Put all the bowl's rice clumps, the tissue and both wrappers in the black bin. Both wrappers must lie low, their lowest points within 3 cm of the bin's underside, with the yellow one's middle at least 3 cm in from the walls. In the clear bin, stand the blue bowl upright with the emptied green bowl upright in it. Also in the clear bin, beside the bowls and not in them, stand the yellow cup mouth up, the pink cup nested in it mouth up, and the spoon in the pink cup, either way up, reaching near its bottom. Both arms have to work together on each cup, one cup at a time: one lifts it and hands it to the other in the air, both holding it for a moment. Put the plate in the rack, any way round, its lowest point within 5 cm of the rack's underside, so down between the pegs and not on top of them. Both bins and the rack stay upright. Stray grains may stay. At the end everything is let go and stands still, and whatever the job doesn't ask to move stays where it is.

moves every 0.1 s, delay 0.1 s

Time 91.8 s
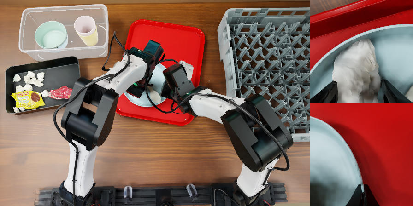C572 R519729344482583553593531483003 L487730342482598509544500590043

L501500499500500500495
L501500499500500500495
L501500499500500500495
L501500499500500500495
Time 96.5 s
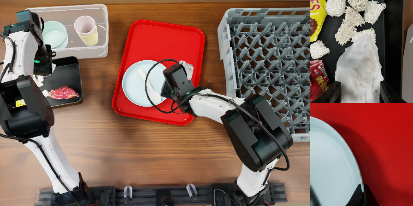C572 R520729344482583553593531483003 L407718353479598503490495599038

L506531488493501498500
L505521490494501498500
L505519491494501498500
L505519491494501498500
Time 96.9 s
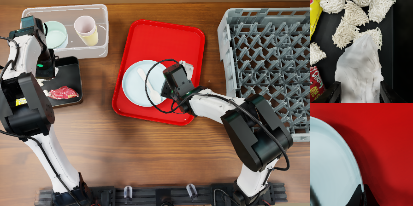C572 R520729344482583553593531483003 L407721352479598502490496599038

L505519491494501498500
L505517491495501498500
L504512493496501499500
L503505498
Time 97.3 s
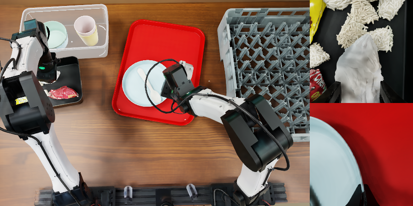C572 R520729344482583553593531483003 L408726350480598497490501599038

L502501501
hold
hold
hold
L501500501500500500514
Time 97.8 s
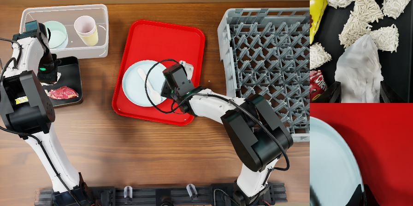C572 R520729344482583553593531483003 L409726350480598497490502600038

L500500501500500500514
L500499501500500500507
hold
L500498501
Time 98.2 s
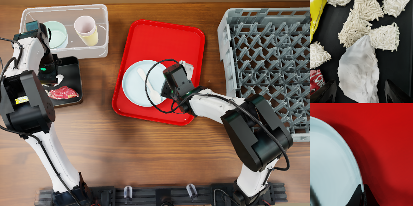C572 R520729344482583553593531483003 L409727350481598496491502600051

L499498501
L498471508505501501500
L496443515509502502500
L517440510507511500500
L538446501504520498500
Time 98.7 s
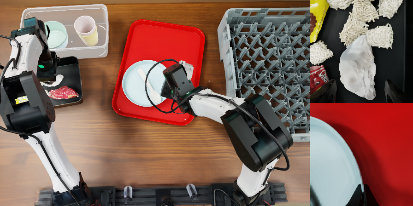C572 R520729344482583553593531483003 L409719351480598497493501600051

L564460497502527496500
L578474497501529495500
L583485493500529494500
L582489492499528494500
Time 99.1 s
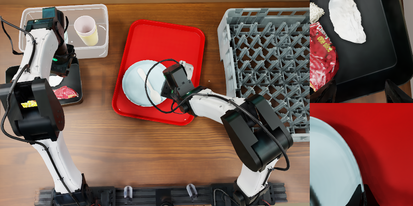C572 R520729344482583553593531483003 L433712352484599502524502597051

L581490496499528494500
L581490500499527493500
L582489500500527493496
L582489502500527493500
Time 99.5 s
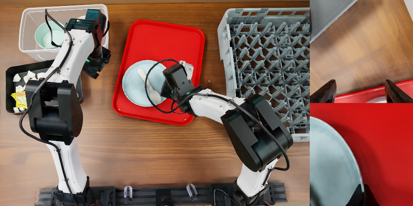C572 R520729344482583553593531483003 L462710352490599505554502584050

L581495498498527493500
L581497497497527493500
L570509497497527493500
L560521499498528494500
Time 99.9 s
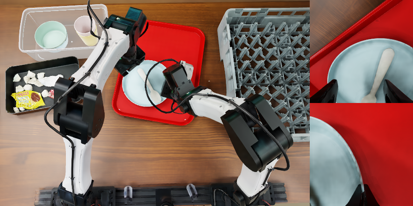C572 R520729344482583553593531483003 L489710352497600504577500564048

L532536495496519496500
L512544493495511498500
L499530491495504499500
L496518492496502500500
